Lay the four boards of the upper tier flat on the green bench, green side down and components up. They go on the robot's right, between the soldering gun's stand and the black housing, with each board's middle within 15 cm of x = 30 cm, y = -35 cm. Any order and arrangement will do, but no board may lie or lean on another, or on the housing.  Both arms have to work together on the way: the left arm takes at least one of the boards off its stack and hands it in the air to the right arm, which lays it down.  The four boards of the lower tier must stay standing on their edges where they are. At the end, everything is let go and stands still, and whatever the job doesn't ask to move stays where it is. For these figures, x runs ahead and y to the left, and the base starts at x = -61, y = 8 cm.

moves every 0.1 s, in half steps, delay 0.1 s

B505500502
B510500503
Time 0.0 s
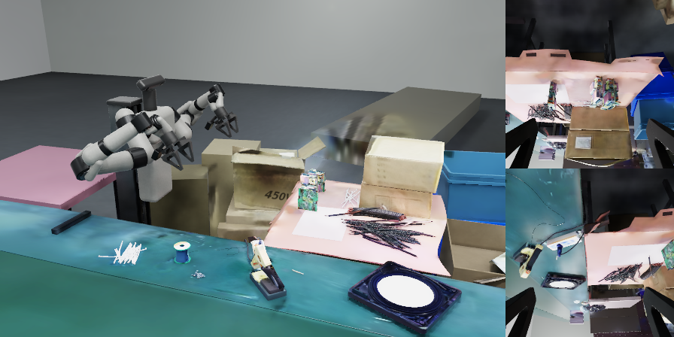C520 R441651655555582484533496594089e347649644 L479654775551584483531501595089e411649840

B515501504
B518501504
B519501505
B519501505
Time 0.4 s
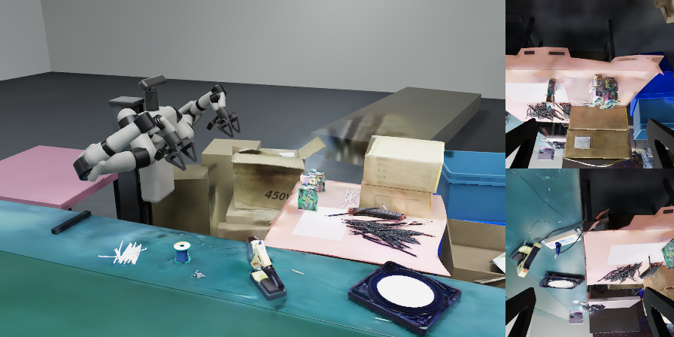C520 R444651654555582484533496594089e350649643 L482654774551584483530501595089e414649839

B519501505
B519502505
B519502504
B519502504
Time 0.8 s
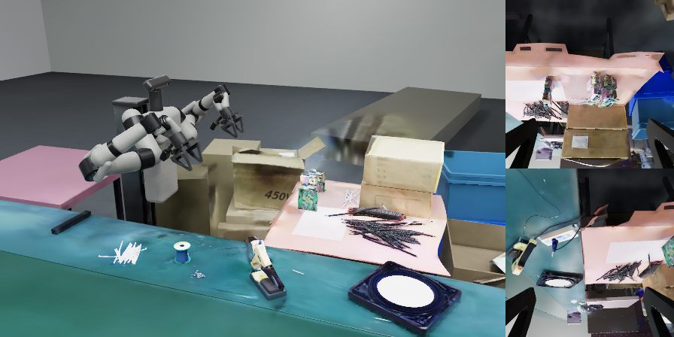C520 R449651654555582485532496595089e355649641 L486654774551584484530501596089e417649838

B519502505
B519502505
B519502505
B519502505
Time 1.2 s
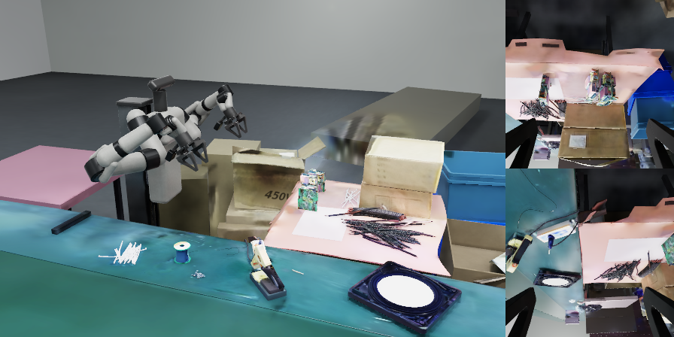C520 R456651653555582485531496595089e362649639 L491654774552584484529501596089e421649837

B519502505
B519502505
B519502505
B519502505
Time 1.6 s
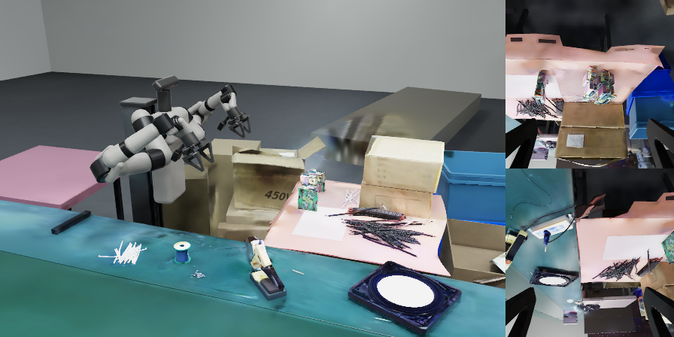C520 R461651652555582486530496595089e367649638 L495654773552584485528501596089e425649836

B519502505
B519502504
B519502504
B519502505
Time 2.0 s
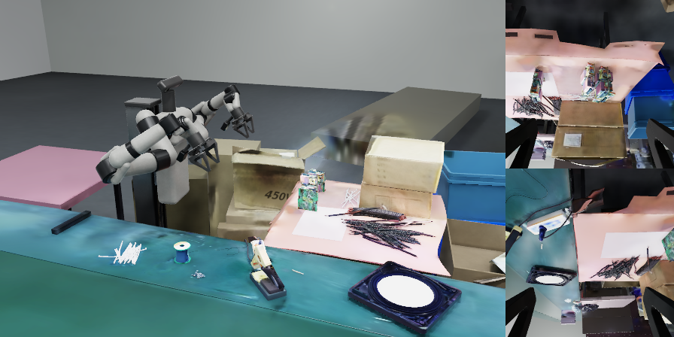C520 R467651652555582487529496596089e373649636 L500654773552584485527501596089e429649836

B519502505
B519501505
B519501505
B519501505
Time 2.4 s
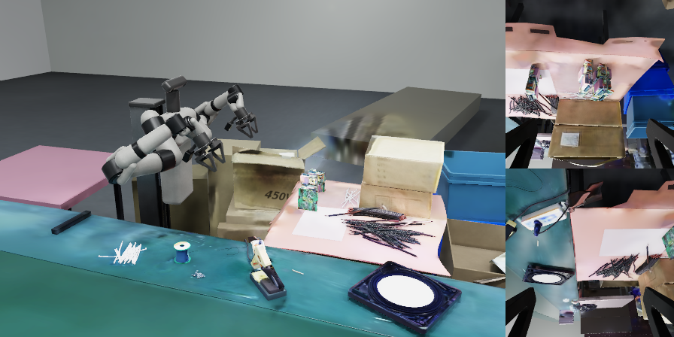C520 R473651651556582487528496596089e379649635 L504654773552584486526501597089e433649835

B519502505
B519502505
B519502504
B519502504
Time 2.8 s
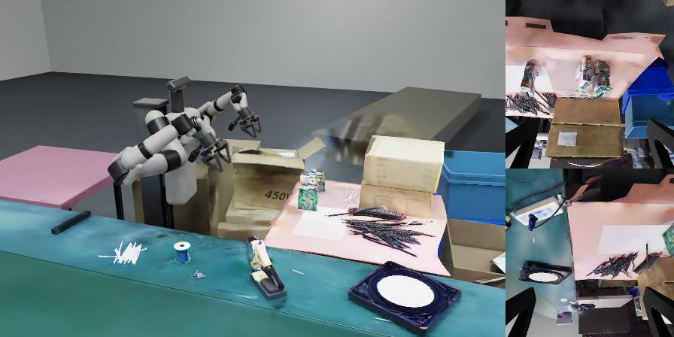C520 R478651651556582488527496596089e385649633 L509654773552584486525501597089e436649834

B519502505
B519502505
B519502505
B520502505
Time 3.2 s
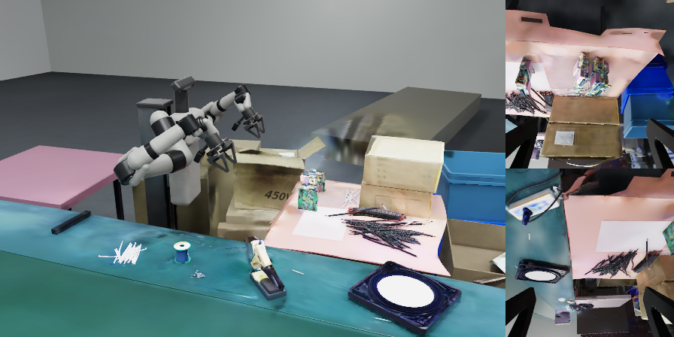C520 R484651651556582488526496597089e391649632 L513654773552584487524501597089e440649833

B520502505
B520502505
B519502505
B519502505
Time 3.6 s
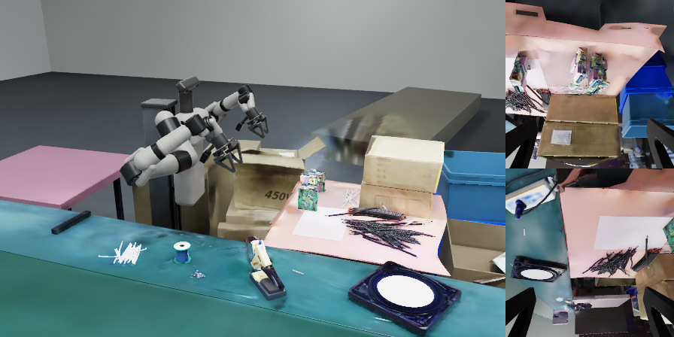C520 R490651650556582489525496597089e397649631 L518654773553584487523501597089e444649832

B519502505
B519502504
B519502504
B519502505
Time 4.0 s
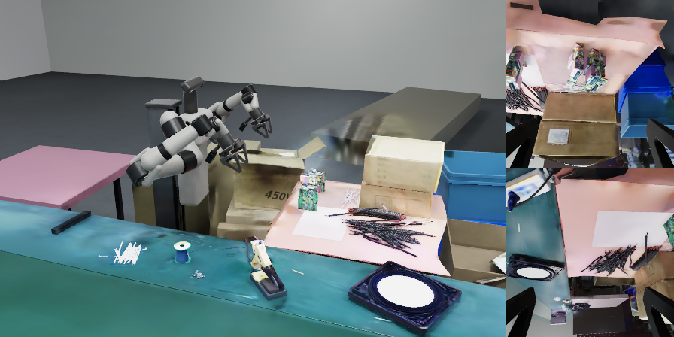C520 R495651650556582489524496597089e403649630 L522654773553584488522501598089e448649832

B519502505
B519502505
B519502505
B519501505
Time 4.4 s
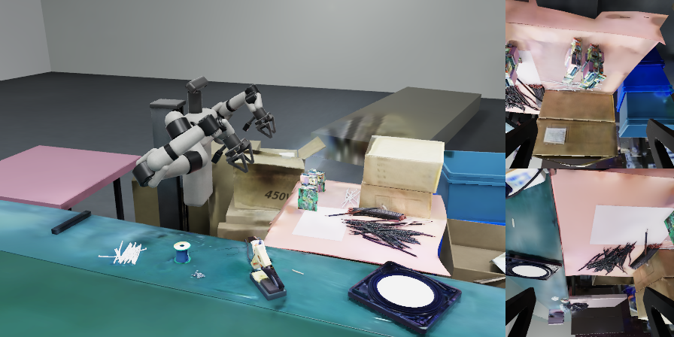C520 R501651650556582490523496597089e408649629 L527654773553584488521501598089e452649831

B519501505
B519501505
B519502504
B519502504
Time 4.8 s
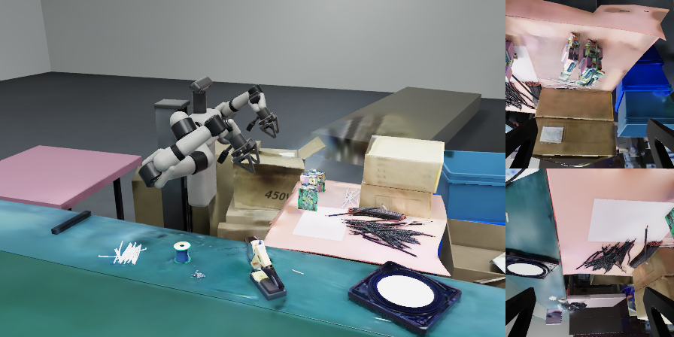C520 R507651650556582491522496597089e414649628 L531654773553584489520501598089e456649830

B519502505
B519502505
B520502505
B520502505
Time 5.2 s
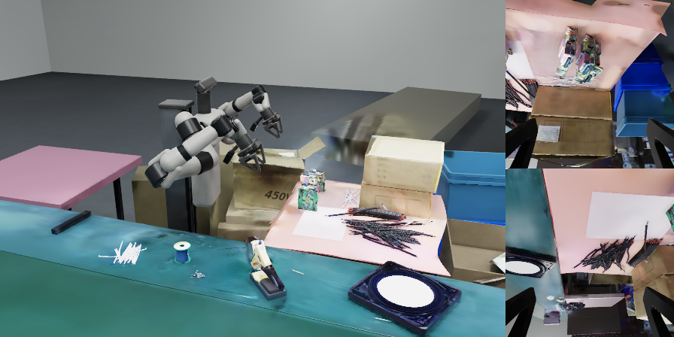C520 R512651650556582491521496598089e420649627 L535654773553584489519501598089e460649830

B520502505
B519502505
B519502505
B519502505
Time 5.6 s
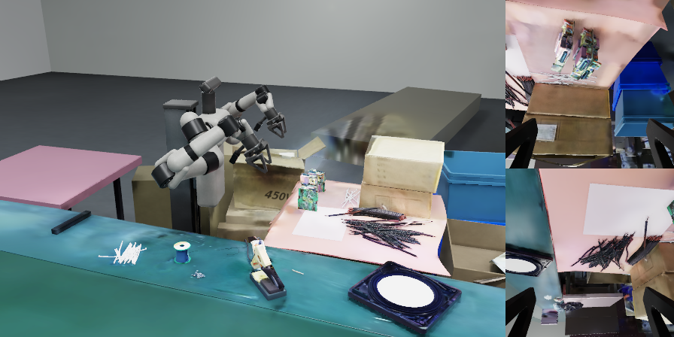C520 R518651650556582492520496598089e426649626 L540654774553584490518501598089e464649829

B519502505
B519502504
B519502504
B519502505
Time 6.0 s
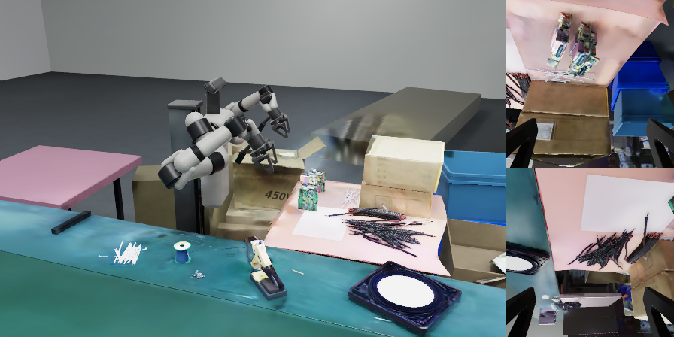C520 R524651650556582492519496598089e432649625 L545654774553584490517501599089e467649829

B519501505
B519501505
B519501505
B519502505
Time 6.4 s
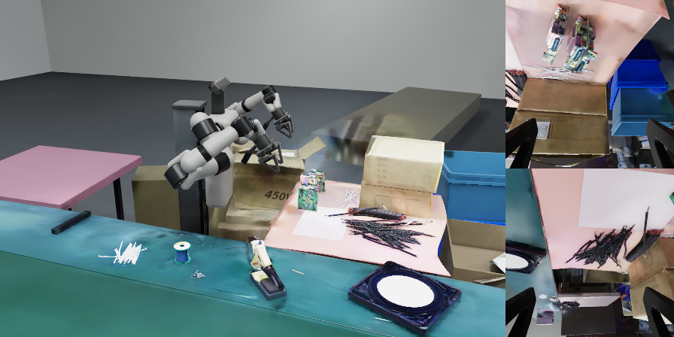C520 R529651650557582493518496598089e438649624 L549654774553584491516501599089e471649828

B519502505
B519502505
B520502505
B520502504
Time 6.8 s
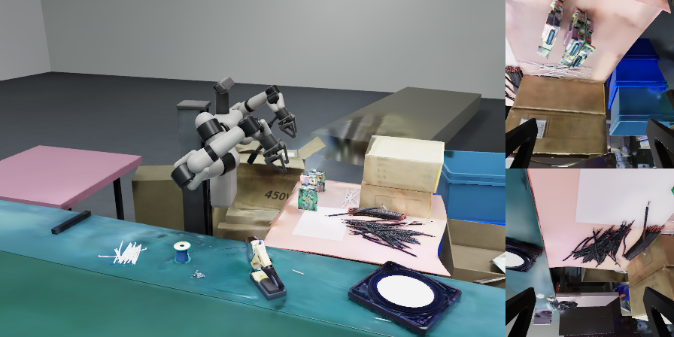C520 R535651650557582493517496598089e444649623 L553654775553584492515501599089e475649828

B520502504
B519502505
B519502505
B519502505
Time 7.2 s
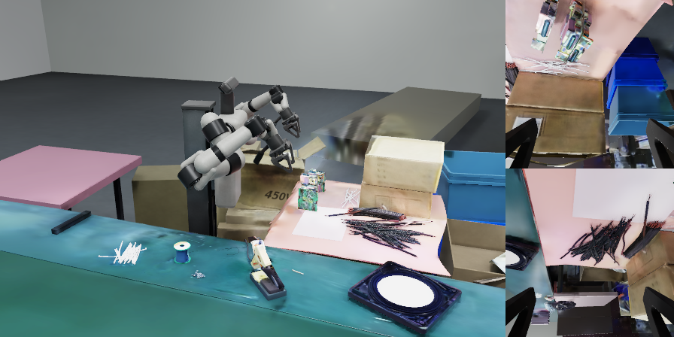C520 R541651650557582494516496599089e450649623 L558654775553584492514501599089e479649827

B519502505
B519502505
B519501505
B519501505
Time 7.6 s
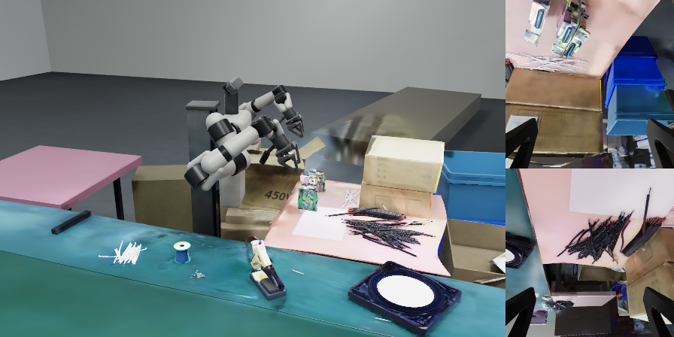C520 R547651651557582494515496599089e456649622 L562654775554584493513501599089e483649827

B519501505
B519502504
B515502503
B510502502
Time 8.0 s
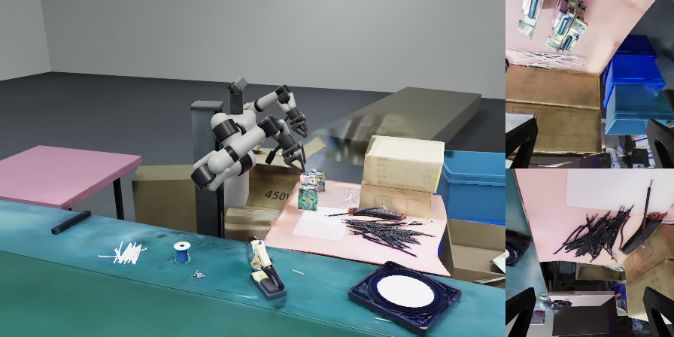C520 R552651651557582495514496599089e462649621 L567654776554584493512501599089e487649827

B505501501
hold
hold
hold
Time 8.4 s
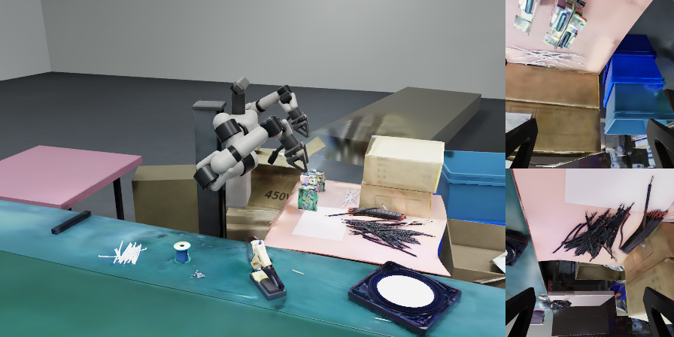C520 R554651651557582495514496599089e464649621 L568654776554584493512501599089e488649827

Le502500500
L504500500e504500502
L508502499e506498501
L514504500498500500500e510498503
L518506498496500502500e514498502
L522506497e519496504
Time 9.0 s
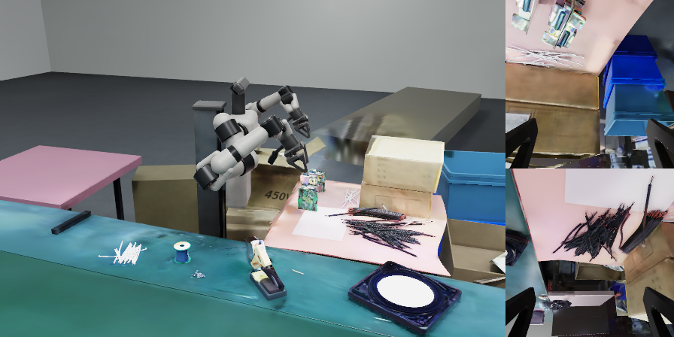C520 R554651651557582495514496599089e464649621 L570656776553585493511502599089e490649827

L526504497496500500500e521496504
L528508495496502502500e525494503
L530508495496502502500e527492505
L533508492496502502500e529492505
